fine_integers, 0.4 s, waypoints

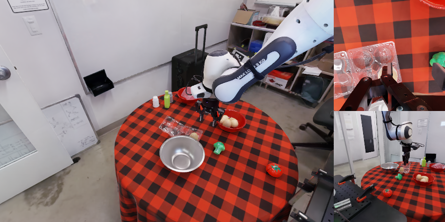R 640 -66 122, 1 -1 -100, -99 -14 -1, 61. Camera 305 489 699, 58 -52 -63, -68 -73 -4
64004,-6560,12196,23759,-20537,304,6131

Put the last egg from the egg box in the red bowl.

66640,-1416,10479,25714,-18126,-35,6120
